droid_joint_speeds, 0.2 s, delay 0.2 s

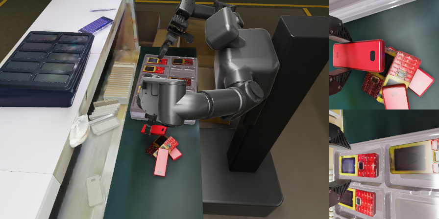R joints 37 -62 -49 -122 52 -72 62, 342 -424 124, 47 -4 -88, 7 100 -1, 61. L joints 53 146 40 -122 -17 -17 -47, 351 125 83, 16 -6 -99, 26 97 -2, 55. Camera 237 817 1032, 4 -65 -76, -100 -6 0

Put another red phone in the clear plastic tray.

[0.06, -0.01, -0.04, -0.02, 0.02, 0.02, -0.04, 0.45, 0.03, 0.00, -0.01, 0.01, -0.01, 0.02, 0.01, 0.65]
